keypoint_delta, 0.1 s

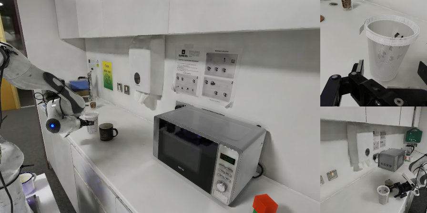R -469 475 1056, 5 35 93, 100 -2 -5, 87. Camera 571, 1 31 95, 100 -4 0

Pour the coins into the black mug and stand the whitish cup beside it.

R497501499490503496499508499
